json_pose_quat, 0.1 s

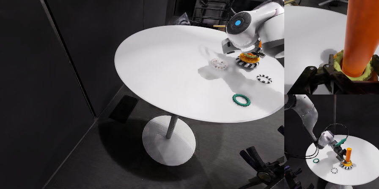R 612 -246 65, 10 -84 -54, -99 -12 0, 65. Camera 285 530 415, 62 -30 -73, -43 -90 1
{"arm": {"position": [0.612, -0.246, 0.065], "rotation": [0.319, 0.658, -0.580, 0.359], "gripper": 0.065}}

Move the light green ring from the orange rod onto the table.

{"arm": {"position": [0.605, -0.243, 0.108], "rotation": [0.321, 0.657, -0.579, 0.360], "gripper": 0.043}}
